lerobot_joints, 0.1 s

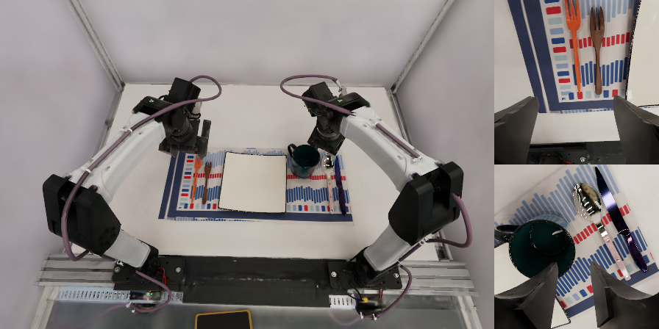R joints 26 97 86 -64 25 53, 334 -199 158, 41 -29 -87, -53 -85 4, 33. L joints -23 89 80 -56 -9 -13, 305 202 164, 35 0 -94, -9 -100 -3, 74. Camera -124 16 842, 50 2 -87, 2 -100 -1
{"right_j1.pos": 25.7, "right_j2.pos": 97.1, "right_j3.pos": 86.2, "right_j4.pos": -64.3, "right_j5.pos": 25.1, "right_j6.pos": 53.3, "right_grip.pos": 39, "left_j1.pos": -22.6, "left_j2.pos": 88.9, "left_j3.pos": 79.9, "left_j4.pos": -55.8, "left_j5.pos": -9.2, "left_j6.pos": -13.0, "left_grip.pos": 87}

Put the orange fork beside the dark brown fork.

{"right_j1.pos": 25.4, "right_j2.pos": 95.1, "right_j3.pos": 93.7, "right_j4.pos": -71.2, "right_j5.pos": 24.9, "right_j6.pos": 45.7, "right_grip.pos": 40, "left_j1.pos": -26.2, "left_j2.pos": 73.0, "left_j3.pos": 71.0, "left_j4.pos": -45.7, "left_j5.pos": -12.3, "left_j6.pos": -8.1, "left_grip.pos": 100}
